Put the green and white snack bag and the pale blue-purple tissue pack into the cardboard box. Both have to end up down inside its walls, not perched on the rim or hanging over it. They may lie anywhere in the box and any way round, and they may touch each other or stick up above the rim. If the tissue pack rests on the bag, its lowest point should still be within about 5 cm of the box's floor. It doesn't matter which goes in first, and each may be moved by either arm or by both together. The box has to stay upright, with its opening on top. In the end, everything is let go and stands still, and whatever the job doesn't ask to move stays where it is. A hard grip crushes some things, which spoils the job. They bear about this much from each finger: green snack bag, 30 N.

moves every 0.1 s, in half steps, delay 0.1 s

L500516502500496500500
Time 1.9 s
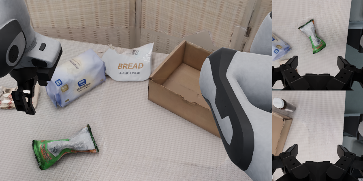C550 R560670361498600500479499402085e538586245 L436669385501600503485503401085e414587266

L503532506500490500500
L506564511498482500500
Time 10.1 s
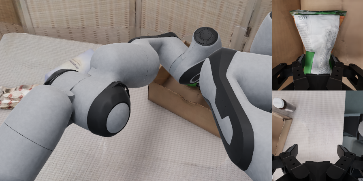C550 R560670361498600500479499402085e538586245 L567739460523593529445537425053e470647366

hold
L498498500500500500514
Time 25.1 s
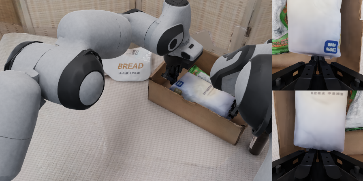C550 R579730417487599509560501580001e562594325 L532730451505600495440499420001e457626367

R482492515 L522492487
R482494513 L522494485
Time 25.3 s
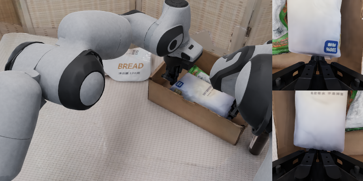C550 R579730417487599509560500580001e562594325 L532729452506600496440500420001e457626367

R482496513 L522498485
R482496513 L522498485
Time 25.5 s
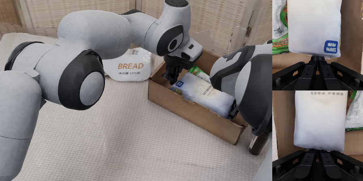C550 R579730417487599509560500580001e562594325 L532730452506600496440500420001e457626367

R482496513 L522498485
R482496513 L522498485
R491496505 L511498492
R500496498 L502498500
R503482495 L498482502
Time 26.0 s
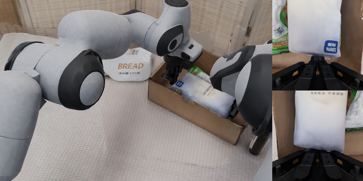C550 R579729417486599510560500580001e562594325 L532729452506600495440500420001e457626368

R507466495 L497466505
R505446495 L494448503
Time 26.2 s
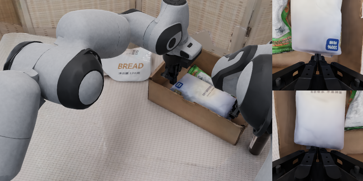C550 R580725416486599510560500580001e561592322 L531725453507600495440500420001e456624367

R505440495 L494442501
R505430491500500500540 L492432499500500500540
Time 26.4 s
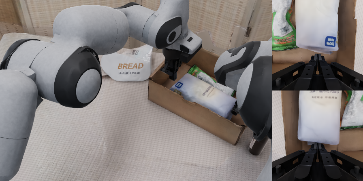C550 R580720416486599510560500580001e560590319 L531720453507600495440500420001e456622366

R506420489500500500540 L492420497500502500540
R506412483500500500540 L491412493498502500540
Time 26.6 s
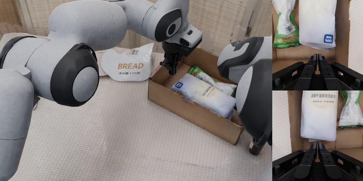C550 R581712415486598511559500580013e558587314 L530712454507600496440501420013e454618365

R505414481498500500540 L491416491498500498540
R505420481498500502540 L491422491498500498540
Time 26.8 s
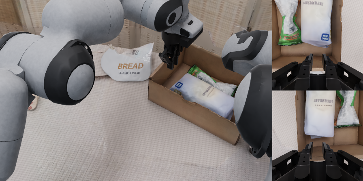C550 R582703413486599510559500580030e556584309 L529703453507600496440501420030e453614363

R505420481500502502540 L490422489498500500540
R508420483500502502540 L490422489498500500540
